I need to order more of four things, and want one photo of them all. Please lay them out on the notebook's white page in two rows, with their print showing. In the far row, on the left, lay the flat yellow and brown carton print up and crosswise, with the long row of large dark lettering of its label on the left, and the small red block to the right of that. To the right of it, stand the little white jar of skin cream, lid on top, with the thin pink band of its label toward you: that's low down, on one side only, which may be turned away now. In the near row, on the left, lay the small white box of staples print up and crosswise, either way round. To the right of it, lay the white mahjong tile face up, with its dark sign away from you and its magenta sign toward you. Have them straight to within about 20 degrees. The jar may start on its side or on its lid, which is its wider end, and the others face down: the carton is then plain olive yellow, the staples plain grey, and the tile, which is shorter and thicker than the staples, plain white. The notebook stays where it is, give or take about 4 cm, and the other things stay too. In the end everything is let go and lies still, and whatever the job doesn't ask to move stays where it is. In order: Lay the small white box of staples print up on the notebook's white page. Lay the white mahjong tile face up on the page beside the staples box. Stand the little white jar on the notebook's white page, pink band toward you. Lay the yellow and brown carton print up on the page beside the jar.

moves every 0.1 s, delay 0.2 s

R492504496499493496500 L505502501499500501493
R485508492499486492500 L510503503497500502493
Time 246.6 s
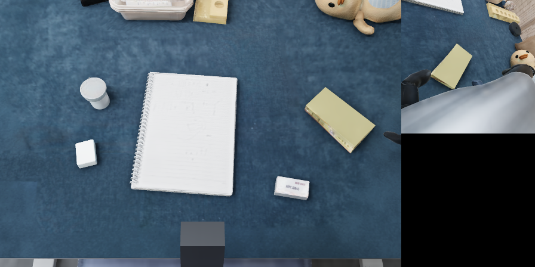C562 R588636337456570556528451583098e616575258 L403633317531582547478458588105e384564248

R480509490498482489500 L517503504496500502493
R480509489498482489500 L518502505496499502500
R480508489499482489500 L521501506495499502495
R480508489498483490500 L524501507494499503500
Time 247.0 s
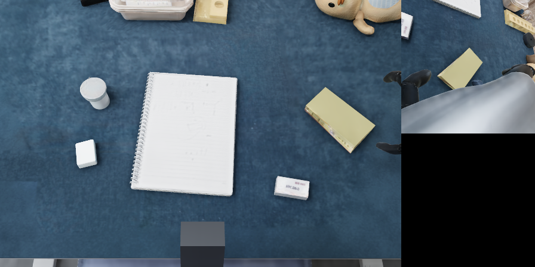C562 R582639334455576546507451587098e616573261 L408634318528585544479461590097e384564249

R480507490498483490493 L527501508493499503495
R480507490498482489493 L528503508493499503500
R480507489499482489495 L525508508494499502494
R480507489499482489500 L523514508494499502500
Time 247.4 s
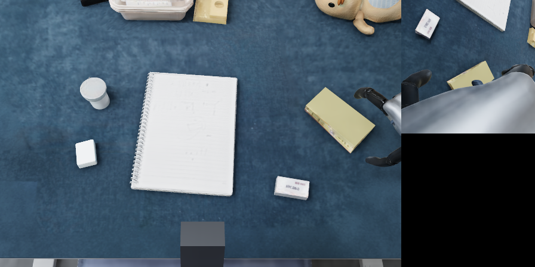C562 R573642330456583534479454586095e616569266 L417634321522591536480468593090e384566252

R481507489498482490500 L521517509494499503495
R481507489498482490500 L521518509494499502500
R480507489498483489500 L521517509495499502495
R480508489498483489500 L522516509495499502500
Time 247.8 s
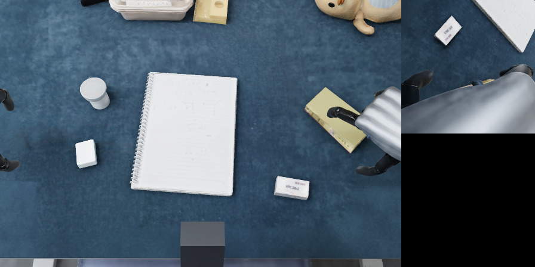C562 R565644326462590522452460578092e615564273 L426640324517594528480475595082e387575257

R480508489498482490493 L523514509495499502494
R481509489499482489493 L523514508494499502500
R481509490499482489500 L525512507494499503500
R482510489498483490500 L525511506494498503500
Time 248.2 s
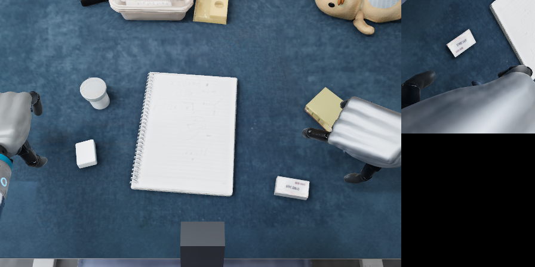C562 R557648322471595512429470564086e611559281 L435647328513597521481482596074e392586264

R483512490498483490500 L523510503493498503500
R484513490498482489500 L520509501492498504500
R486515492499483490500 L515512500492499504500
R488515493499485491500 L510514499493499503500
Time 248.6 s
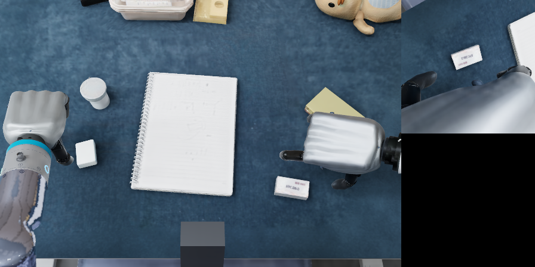C562 R550652318483598505412483545084e606555289 L444651330506599511480490597073e401595271

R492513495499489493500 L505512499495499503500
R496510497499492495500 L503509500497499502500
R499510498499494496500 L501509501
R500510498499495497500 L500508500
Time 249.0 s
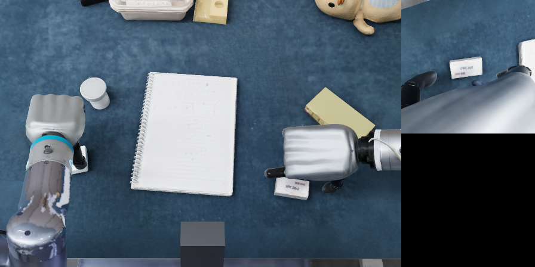C562 R545657316493600501404493528084e600554296 L448656329502600502479498598073e407600275

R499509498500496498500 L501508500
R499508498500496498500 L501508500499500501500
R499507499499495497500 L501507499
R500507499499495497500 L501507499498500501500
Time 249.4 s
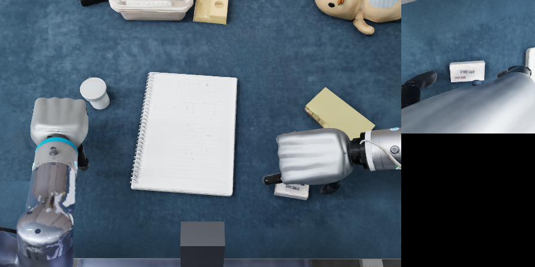C562 R545660315497600500402497522084e597555298 L448659330501600502478499598073e408601275

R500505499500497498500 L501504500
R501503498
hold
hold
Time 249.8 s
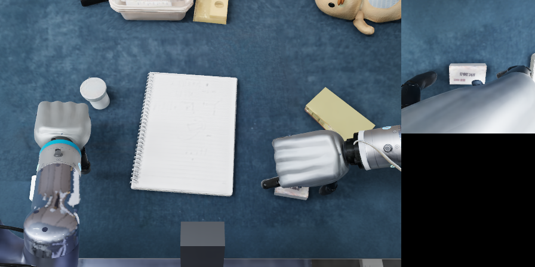C562 R544662315500600500402500517084e595556300 L448662329500600500478500598073e409601275

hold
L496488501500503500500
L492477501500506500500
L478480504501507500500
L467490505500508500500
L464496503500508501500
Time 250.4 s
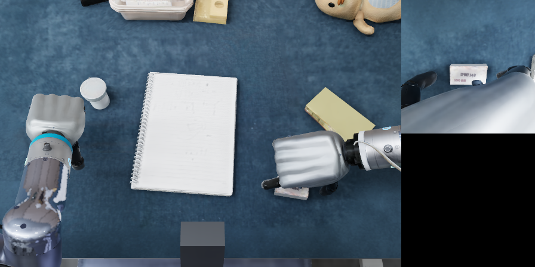C562 R545663315500600500402500517084e595556300 L446656330501600500484500599073e404595276

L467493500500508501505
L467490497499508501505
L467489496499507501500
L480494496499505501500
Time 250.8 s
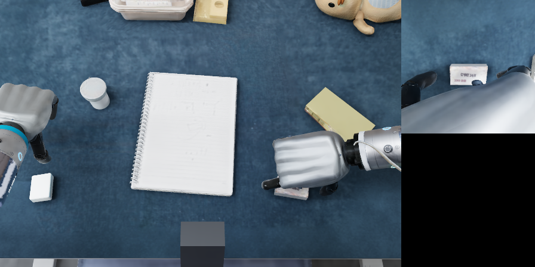C562 R545663315500600500401500517084e595556300 L433653331501600501494500600073e391578272

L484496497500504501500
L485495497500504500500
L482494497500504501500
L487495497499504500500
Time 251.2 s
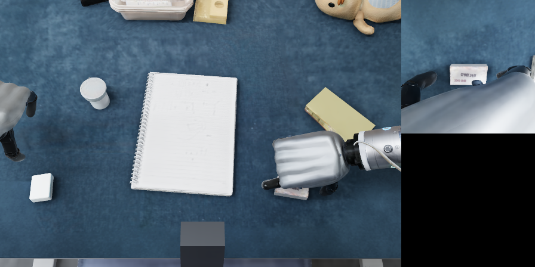C562 R545663315500600500401500517084e595556300 L425650330501600500501500600073e386564267

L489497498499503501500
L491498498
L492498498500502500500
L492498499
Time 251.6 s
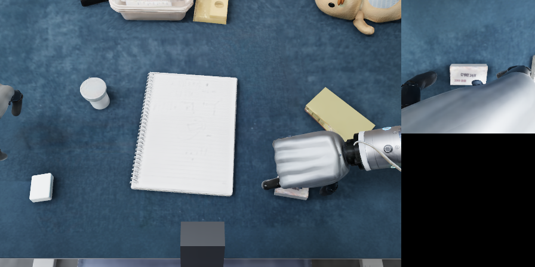C562 R545663315500600500401500517084e595556300 L420648330500600500505500600073e385557264

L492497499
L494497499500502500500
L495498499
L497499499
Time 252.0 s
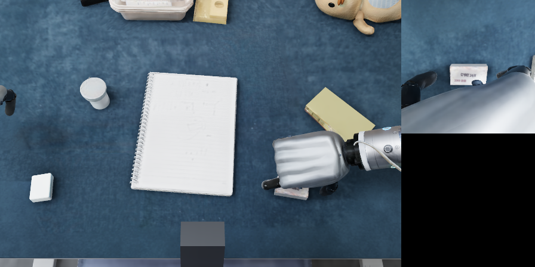C562 R545663315500600500401500517084e595556300 L417647329501600500507500600073e384554263

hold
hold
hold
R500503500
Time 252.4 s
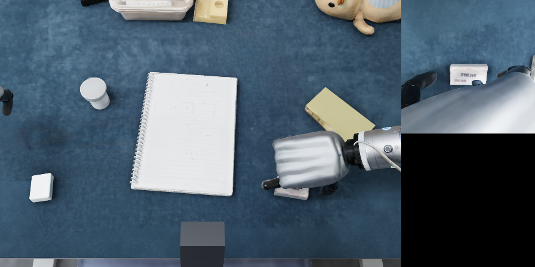C562 R545663315500600500401500517084e595556300 L416647329500600500508500600073e384552262

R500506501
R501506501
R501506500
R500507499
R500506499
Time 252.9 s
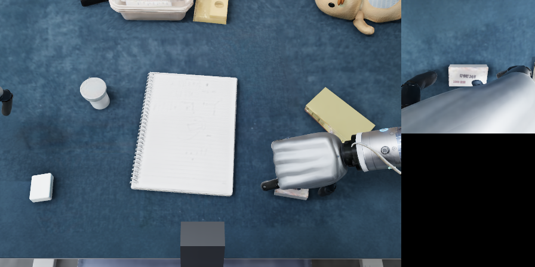C562 R544665315500600500401500517084e595558300 L416646329500600500508500600073e384552262

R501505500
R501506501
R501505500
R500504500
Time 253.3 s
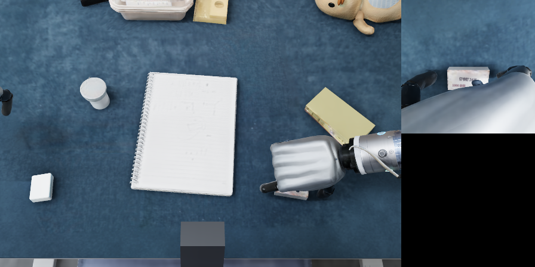C562 R544667315500600500401501517084e595560300 L416646329500600500508500600073e384552262

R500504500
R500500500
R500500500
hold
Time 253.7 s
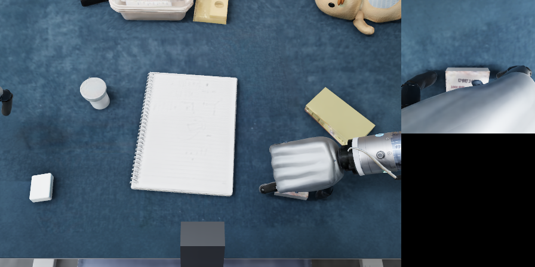C562 R544668315500600500401500517084e594562300 L416646329500600500508500600073e384552262

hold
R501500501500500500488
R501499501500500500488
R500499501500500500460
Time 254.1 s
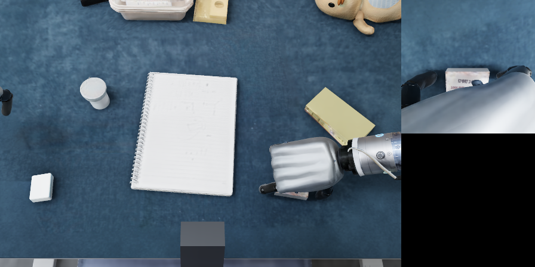C562 R544668315500600500401500517081e594561300 L416646329500600500508500600073e384552262

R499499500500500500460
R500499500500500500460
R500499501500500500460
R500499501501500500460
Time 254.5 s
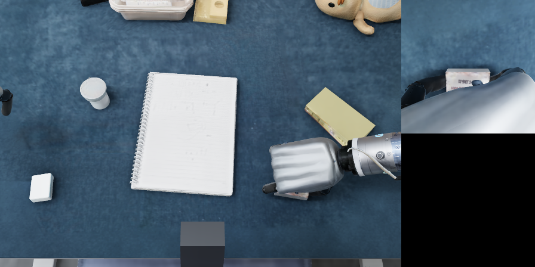C562 R544668315500600499401500517056e594561300 L416646329500600500508500600073e384552262

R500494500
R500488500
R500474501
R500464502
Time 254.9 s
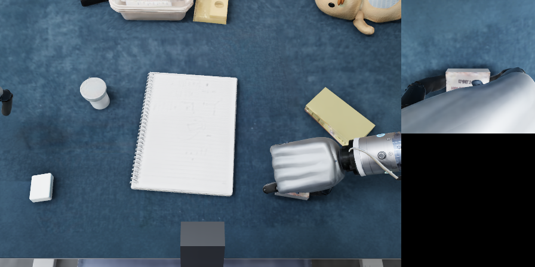C562 R544667315500600500401500517056e595559300 L416646329500600500508500600073e384552262

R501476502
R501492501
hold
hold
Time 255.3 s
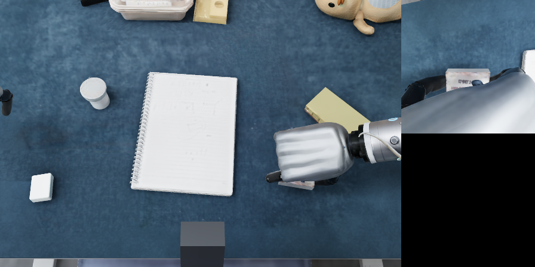C562 R544657315500600501401500517056e595550300 L416646329500600500508500600073e384552262

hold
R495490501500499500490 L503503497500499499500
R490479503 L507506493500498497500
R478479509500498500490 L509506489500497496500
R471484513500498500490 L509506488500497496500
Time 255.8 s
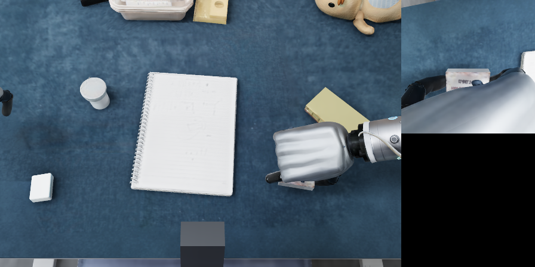C562 R543654315500600500401500516055e594548300 L416647329501600500507500600073e384553262

R469487512 L508505490500497497500
R469491511500498500490 L509505488500497496500
R467495513500497500490 L511506486500497495500
R466496513501497501490 L511507485499497495500
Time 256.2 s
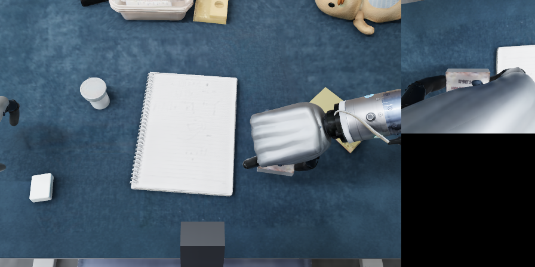C562 R533648319501600499401501514055e589542303 L420649325507600501503499600073e384558259

R466498512 L512506486500497495495
R465500512500498500490 L512507485500496495495
R465501512 L512507485500496495500
R465503512500497500490 L511509487500496495500
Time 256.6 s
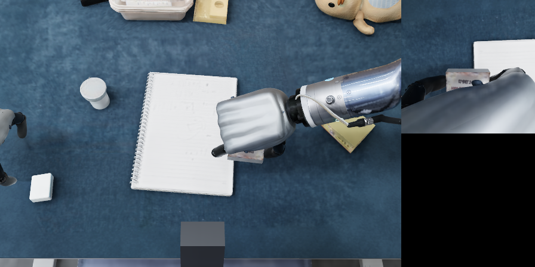C562 R520647324500600500401500511055e581542307 L424651319514599501499499600073e384563255

R465505512 L510512488500496495500
R466505512501497501490 L509513488499497495500
R466508511 L506515491499497496500
R466511511500498500490 L503518495500497496500
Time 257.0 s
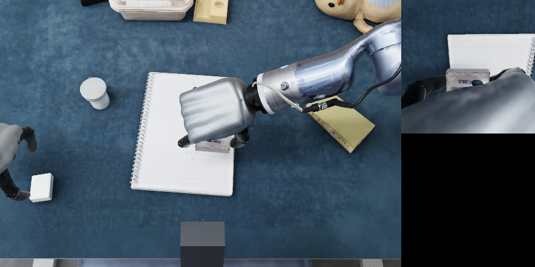C562 R506648329501600499400501508055e571545311 L429655314521598502493499600073e385570250

R467512510500498500490 L503519496500497496500
R473516508500497501490 L502512497
R480519505 L502504498
R485519503
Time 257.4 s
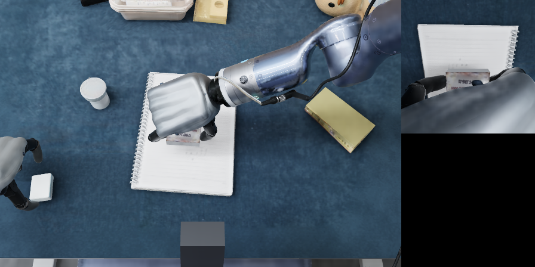C562 R494653334500600500400500506055e561551313 L430661313526597503489500599073e387575248

R489515501500498500490
R492510501
R496509499
R499510499
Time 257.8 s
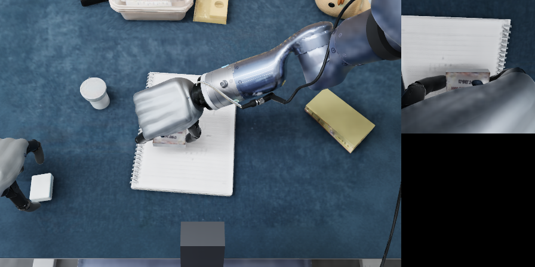C562 R488659335499600499400500504055e556559313 L430662313526597503489500599072e387576248

R500510498
R501509499
R501508499
R501508499
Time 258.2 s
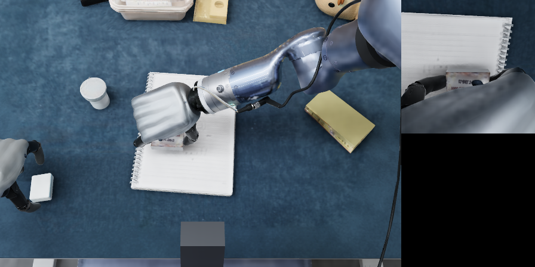C562 R487662335500600500400500503055e554563313 L430662312526597503489500599072e387576248

R501508498
R500505498
R501503499
hold
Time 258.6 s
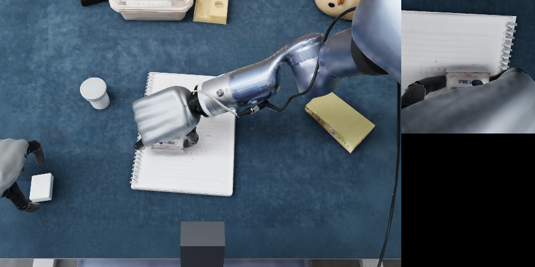C562 R487665335499600500400499503055e554566312 L430662312526597503489500599072e387576248

hold
hold
hold
hold
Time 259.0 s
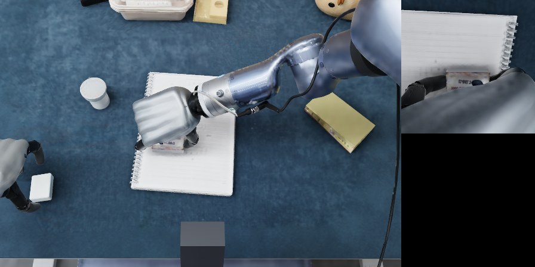C562 R487665335499600500400499503055e554566312 L430662312526597503489500599072e387576248

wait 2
R500499500500500500527 L499508500
R500497500500500500527 L498515500
R500498500500500500522 L499515499
R499498501500500500505 L501511500
R499485501 L502508501500501500486
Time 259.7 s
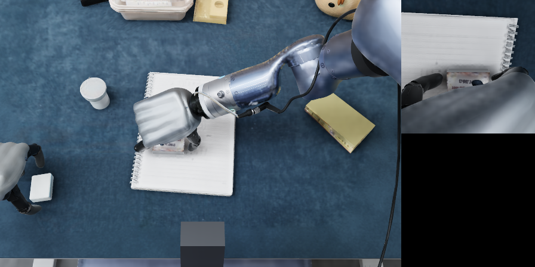C562 R487665335499600499400500503070e554565312 L429666312526597503489500599072e388578248

R500472501 L501506501500501500486
R512469503 L501502501500501500460
R523473503 L501501500500501500460
R529477502 L501500500500501500460
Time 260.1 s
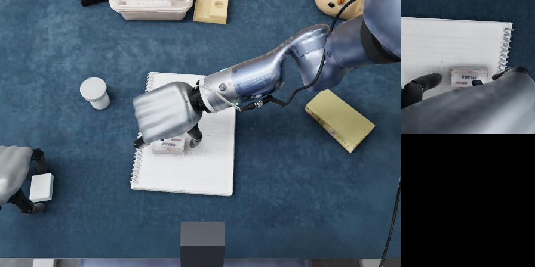C562 R488659334500600498400500503071e556559313 L430668312526596503489500599051e389580248

R532485501 L500500501500501500460
R535491501 L500500501500500500460
R538494500
R524495500
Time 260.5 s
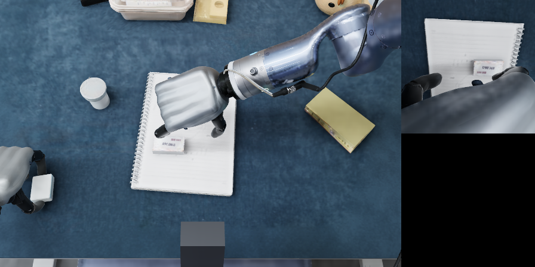C562 R500651335499600499400499503071e563551313 L430669312527596502490500599044e389580248

R524497500
R530497500
R539498501
R524498501
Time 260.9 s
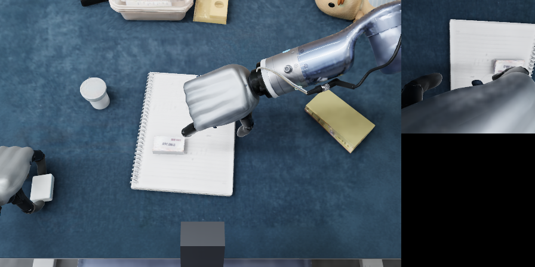C562 R511649335499600499400499503071e570549312 L430669312526596502490500599044e389580248

R524499501 L500496500
R530498500 L500492500
R539499501 L500490501
R525499500 L499493501
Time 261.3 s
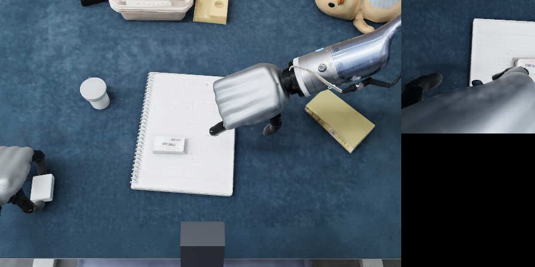C562 R522649335499600499400499503071e575549310 L430668312526596502490501599044e388579248

R524499500 L499486501
R530498500 L499477501
R537498501 L498474501
R524498500 L497483501
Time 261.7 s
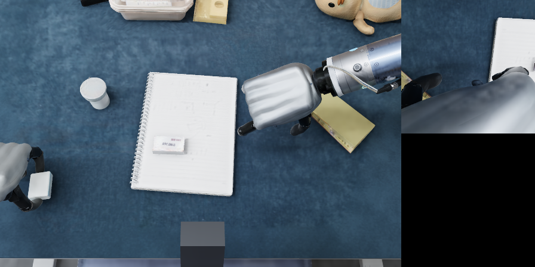C562 R534648335499600499400499503071e581551308 L431663312527596502490501600044e387576248

R519498500 L498493501
R518497500 L498498500
R519498500
R514498500
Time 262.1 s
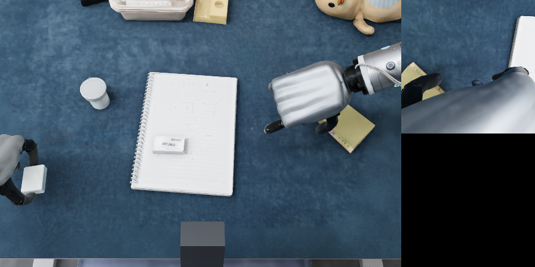C562 R544648335499600499400499503071e585553306 L430658312526596502490501599044e386572248

R512499500
R509499499
R508499499
R507499500
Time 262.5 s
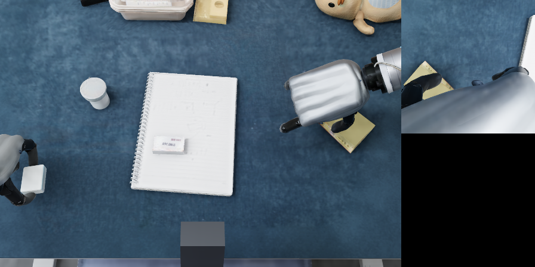C562 R550647336499600499400499503071e587554305 L430658312526596502490501599044e386572248

R507500500
R507500500
R505499500
R502500500
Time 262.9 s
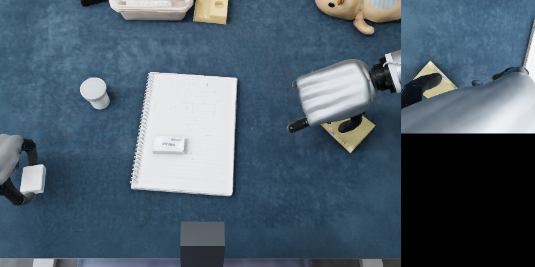C562 R553647336499600499400499503071e588555304 L430657312526596502490500599044e386571248

hold
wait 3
R492495495506499503500 L501489501496502495490
R484491491512498507500 L502477502492503489490
R480487490513499510500 L502472504490504487490
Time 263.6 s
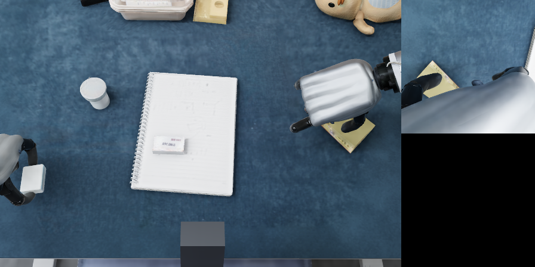C562 R553647335499600501400499502071e589555304 L430657312528596501490502599044e385569249

R481487492513499510500 L504475503489505486490
R480488491513498510496 L508474503488506486490
R479488492513498510500 L512471503489506487490
R480488491513499510500 L516471502489506487490
